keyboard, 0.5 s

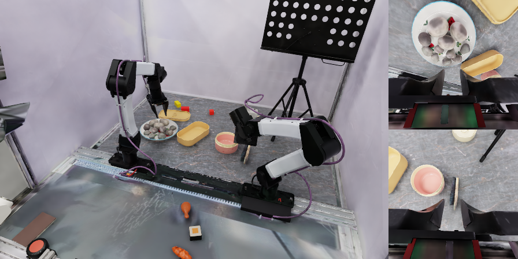R 234 709 961, 22 58 78, 96 -1 -26, 46. L -168 695 1170, 6 99 12, 93 -10 36, 40. Camera 817, 0 56 83, 100 0 0

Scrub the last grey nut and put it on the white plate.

esc
